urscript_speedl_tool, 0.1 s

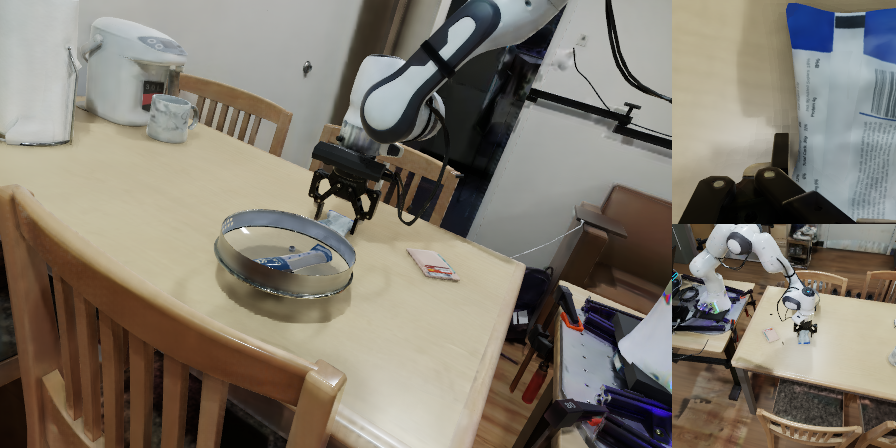R 99 356 887, 0 100 0, -95 0 32, 77. Camera 363, 10 37 92, 96 -27 0

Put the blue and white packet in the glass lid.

speedl(in_tool([-0.002, 0.001, -0.004, -0.05, -0.04, 0.00]), a=5)
rq_move(99)
